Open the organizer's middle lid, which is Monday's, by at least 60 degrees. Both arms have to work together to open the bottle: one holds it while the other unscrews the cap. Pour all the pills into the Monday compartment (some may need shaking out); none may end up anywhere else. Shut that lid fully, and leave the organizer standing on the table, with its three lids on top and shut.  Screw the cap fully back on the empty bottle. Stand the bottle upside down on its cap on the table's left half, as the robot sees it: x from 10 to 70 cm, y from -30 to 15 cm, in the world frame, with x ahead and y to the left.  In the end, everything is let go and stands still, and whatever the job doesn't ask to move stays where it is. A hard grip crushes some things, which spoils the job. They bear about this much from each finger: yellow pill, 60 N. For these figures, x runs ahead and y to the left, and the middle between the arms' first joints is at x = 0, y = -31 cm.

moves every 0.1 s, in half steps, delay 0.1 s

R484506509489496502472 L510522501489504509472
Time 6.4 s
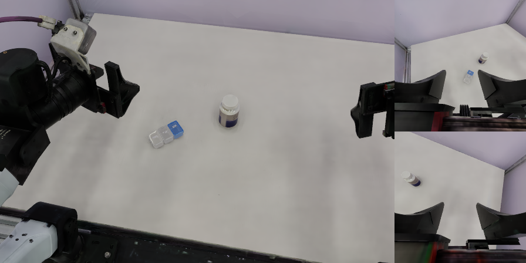C555 R585620354493544590598485515087 L461613366550522584586495450087

R468512521476494503472 L521544504478508518472
R455514531467492503480 L529562506468512528480
R447506536464490502500 L530558508468514533500
R452512528462492502500 L524544509474514534500
R455508522463494501500 L524536509478514534500
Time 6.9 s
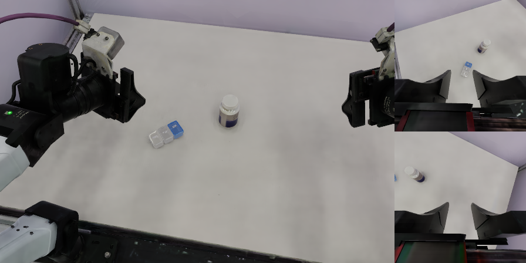C555 R577624360486562577596490525059 L467629366551550570582495443059

R453506523463494501500 L521536508477516537500
R450512522462494499500 L524534509479518535500
R451516519460494498500 L522536510479520535500
R452518517459494497500 L521538508479520535500
R452516517458494495500 L521538508479522535500
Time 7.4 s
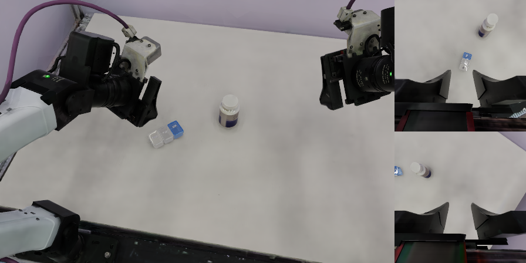C555 R568626367483577562594495532059 L472639367546571554576500435059

R453516514456494493500 L523536507480524537500
R452518512458492492500 L523536507481526534500
R454518509457492490500 L523536507481526534500
R470514497467496491500 L513520506487520526500
R473510493469496490500 L510516506488518523500
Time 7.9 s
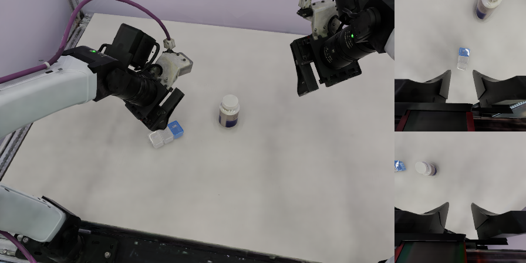C555 R558629375482589542592499539059 L477650368535587535565504424059

R477510488470496492500 L510512506492518521500
R475504496472496491500 L514512508491518519500
R480508493477498493500 L510508506493514516500
R485510486477498493500 L506504503494512513500
R488506484480498493500 L508498505495512512500
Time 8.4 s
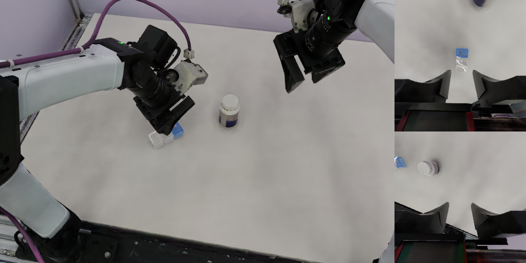C555 R555631376485594530591502542059 L479655368528593525558505419059

R486500492483498494500 L511498507495512512500
R484504493483498494500 L511502507495512512500
R482506490482496492500 L508504502493512511500
R484506489482496492500 L506502503493512511500
R489504485484498493500 L506496503495510508500
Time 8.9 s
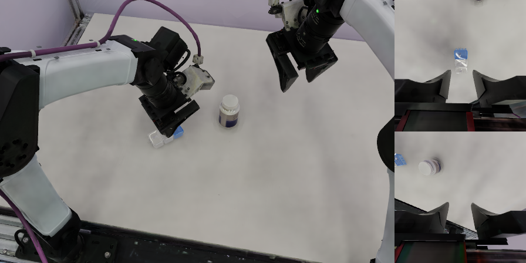C555 R551632379486596523590503544059 L480658368522596519552505415059

R494502482487500494500 L505492504499508505500
R499502479490500494500 L503488501
R500498484492500495500 L502486503
R499498487494500497500 L505486504
R497498488 L505486504
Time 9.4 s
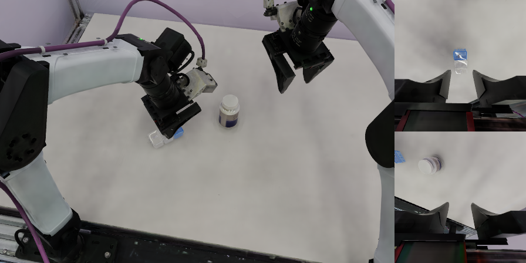C555 R551632378488597519590503544059 L481658368521596518550505414059

R497500490 L505488504
R498502492 L501492502
R498502497
hold
hold
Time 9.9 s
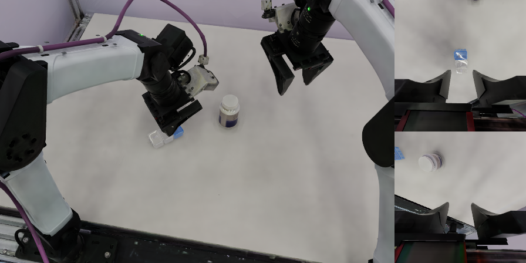C555 R551632376489598517590503544059 L481657369521596518549505413059

hold
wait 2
L499516503495496503500
L499532503491496505500
L497544502488494507500
L495544499486494508500
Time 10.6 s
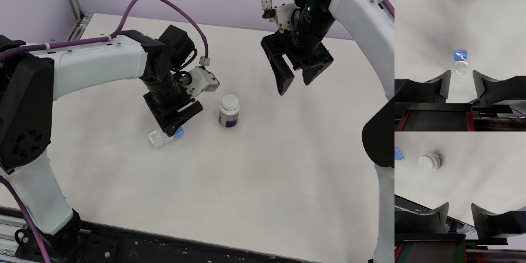C555 R551632376489598517590503544059 L481661369519597514549504413059

L498532501490494506500
L500516504495494503500
L497512502497492502500
L496512500497492502500
L496516500495492503500
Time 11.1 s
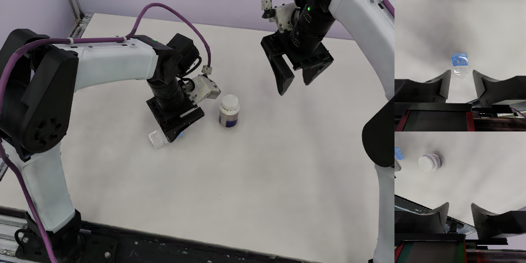C555 R551632376489598517590503544059 L481665369515598510549501413059

L496520500493492504500
L496520500493492504500
L495514499495492503500
L495508499496492500500
L495502499497492499500
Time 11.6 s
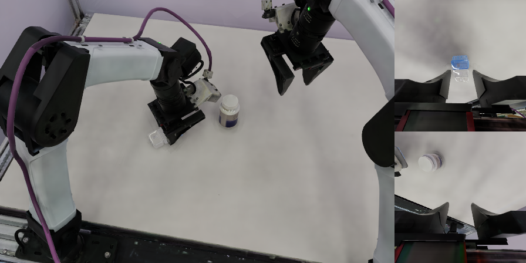C555 R551632376489598517590503544059 L481669369513599508550500413059

L495500499497492499500
L495500499497492499500
L495500499497492499500
L495502499497494499500
hold
hold
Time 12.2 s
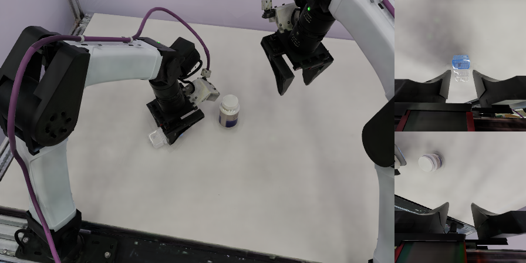C555 R551632376488598517590503544059 L480668369513599508552500415059

hold
hold
hold
L501500497500500500460
L501500497500500500460
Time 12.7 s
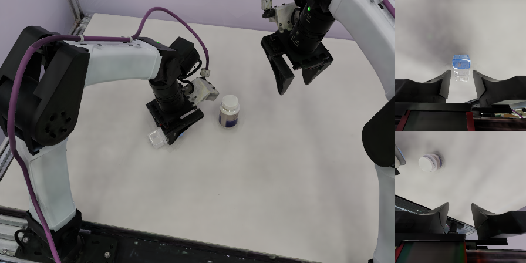C555 R551632376488598517590503544059 L480668369513599507553500415048

L501500497500500500460
L501500497500500500463
L501500497500500500463
L502500499500500500463
hold
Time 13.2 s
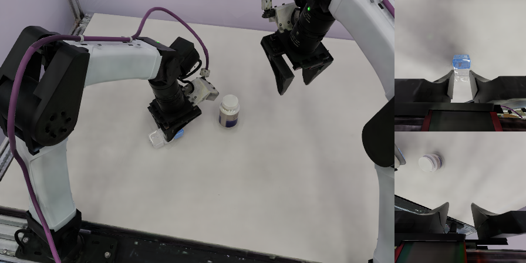C555 R551632376488598517590503544059 L480668369513599507553499415039

hold
L509500495500494500490
L516498491500488500490
L530498484500476500490
L542498480500464500490
L550498478501456502490
L551498480504450502490
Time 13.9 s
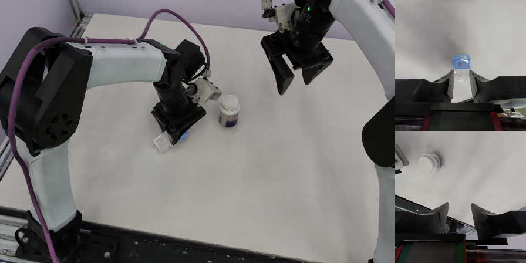C555 R551632376488598517590503544059 L485668366512599507564498423039

L548498483504446502490
L546498484504444502490
L544498488504444502490
L544498488504444502490
L541498487505444504490
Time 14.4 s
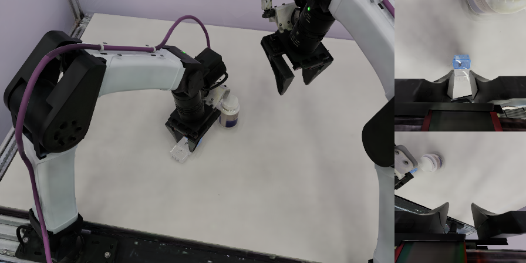C555 R551632376488598517590503544059 L494668361509599510583498445039

L540498486505444504490
L539498487505444504490
L536498486505444504490
L533498490505444504490
L532498491505444504490
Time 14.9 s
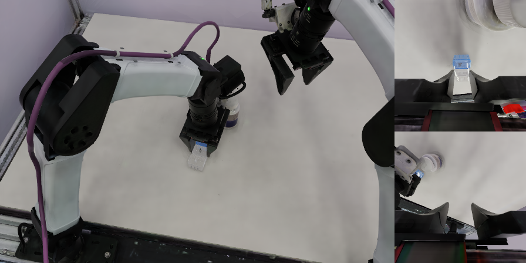C555 R551632376488598517590503544059 L503669356505599512596499473039

L529498490505444504490
L529500490506444506490
L526500489504444507490
L524500493504446507490
L514498496506458506490
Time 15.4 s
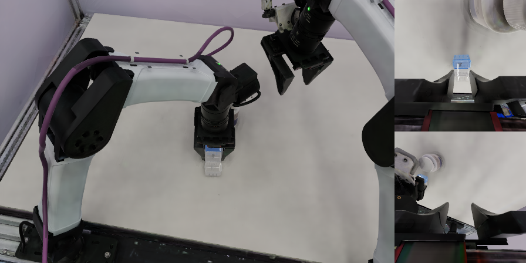C555 R551632376488598517590503544059 L509669352500599513600499503039

L508500498506462506490
L506498499506464506490
L509498499506466506490
L510498501507464508490
L509500499507460508490
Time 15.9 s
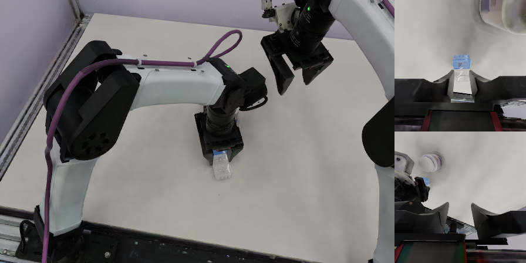C555 R551632376488598517590503544059 L512668351497599512597500524039

L505500501507466508490
L499500503507468508490
L498502504507470508490
L494502506507478508490
L494502506507488508490
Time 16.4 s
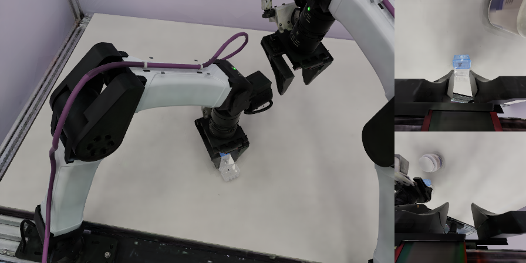C555 R551632376488598517590503544059 L515669349495599512590500543039

L492502507505494509490
L491502508505498509490
L491502508505500509490
L491502508507500508490
L492502507506500506490
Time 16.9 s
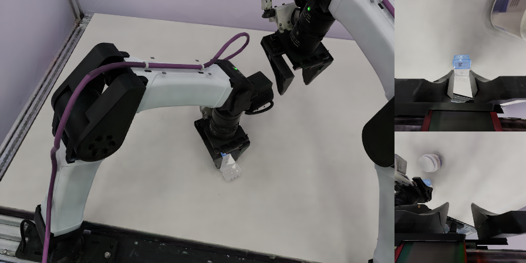C555 R551632376488598517590503544059 L515668350493599512589501545039

L492502507506500506490
L492502507503500505490
L491502505
L493504504
L496504500
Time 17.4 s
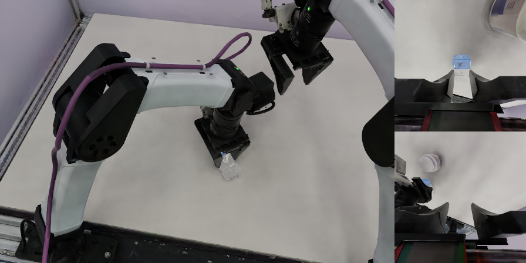C555 R551632376488598517590503544059 L514668350492599514589501545039

L496504500
L496504500
L496504500
L497504499
L497504499
L497504499
L497504499
L497504499
L497504499
L497502499
L497502499
hold
L497502499
L497502499500500500515
L497502499500500500515
L497502499500500500514
L503496494
L510488494498500492500
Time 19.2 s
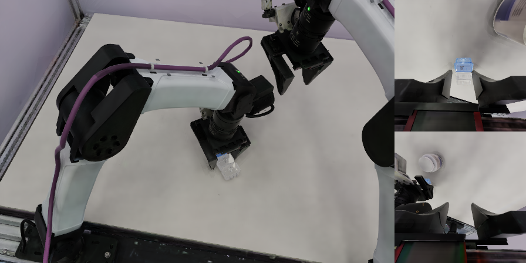C555 R551632376488598517590503544059 L512670351488598515589504545053

L513486495498500492500
L513486495498500492500
L511456496498500492500
L511426496498500492500
L508406498500512493500
L511392503505524488500
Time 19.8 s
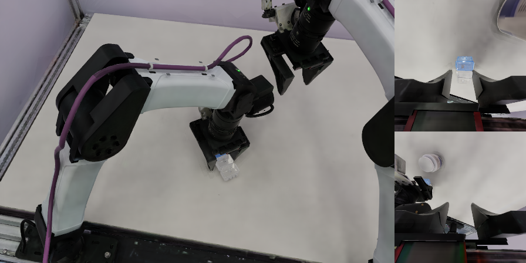C555 R551632376488598517590503544059 L513667350488598513590505544053

L503412501506540490500
L497438499507550491500
L497462499508556493500
L497474499508560493500
L497480499509562495500
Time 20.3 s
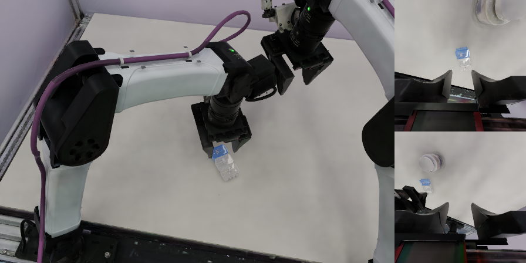C555 R551632376488598517590503544059 L511656349495598517598502521053

L504480502511562491500
L508478505515562489500
L509478507515562489500
L510476508517562490500
L513476511519562489500
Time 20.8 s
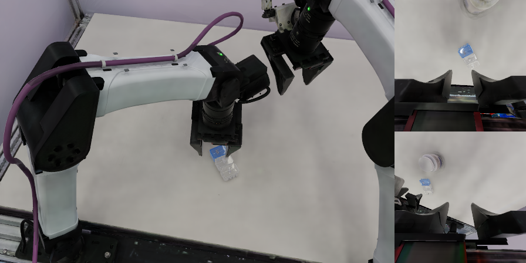C555 R551632376488598517590503544059 L508655349503598522599501484053

L513478506519562489500
L514476508520562491500
L517476509522562490500
L518476510522562490500
L517478509523562491500
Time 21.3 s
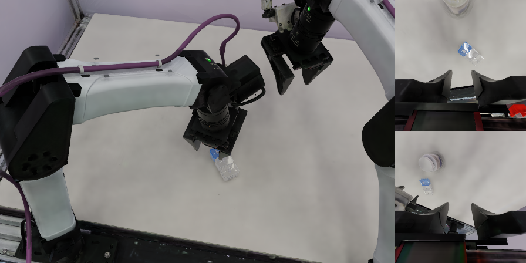C555 R551632376488598517590503544059 L506653348511596526589502455053

L518478510524560490500
L519480509526560489500
L521480508527560491500
L524480509527560491500
L527480510529560490500
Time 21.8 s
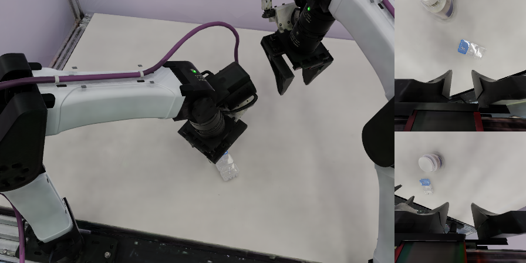C555 R551632376488598517590503544059 L504653348519593530569509428053

L525484511530560492500
L527484510532558491500
L529484511532558491500
L531486510533558490500
L531486510533556490500
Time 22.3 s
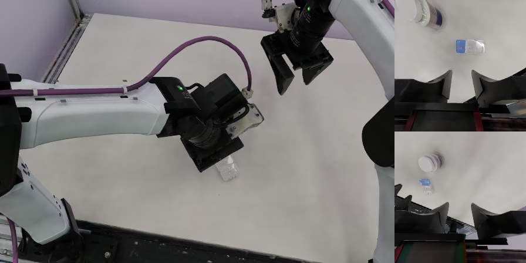C555 R551632376488598517590503544059 L503654347528590534542520412053

L533486509536556490500
L536484509536556490500
L536482509538554489500
R478514490 L536482509539554491500
R454528481 L536480509541552490500
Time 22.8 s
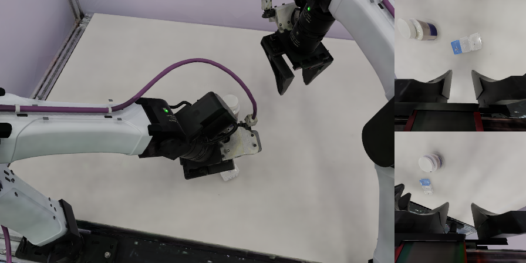C555 R551632377488598517590503544059 L502656345537585537512535407053

R433542472 L537480508541552490500
R419536469 L537480511542552489500
R417520473511502503500 L535478512543550491500
R421510477515506505500 L537476511545550490500
R425508479515508505500 L537474508545548490500
